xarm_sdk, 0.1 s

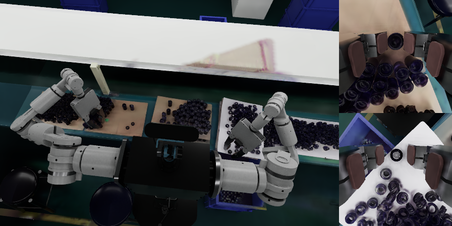R 247 -374 93, -14 15 -98, 76 65 -1, 54. L 364 514 37, -17 -16 -97, -89 45 8, 32. Camera -184 -2 1309, 48 3 -88, 10 -99 2
right.set_servo_cartesian([246.9, -373.8, 92.7, -179.5, -11.8, 130.3])
right.set_gripper_position(456)
left.set_servo_cartesian([363.8, 514.1, 37.1, 175.1, -12.4, -115.8])
left.set_gripper_position(263)

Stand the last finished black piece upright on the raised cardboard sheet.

right.set_servo_cartesian([247.0, -373.8, 91.9, -179.6, -11.7, 130.3])
right.set_gripper_position(442)
left.set_servo_cartesian([363.6, 514.4, 36.4, 174.5, -12.3, -115.2])
left.set_gripper_position(434)
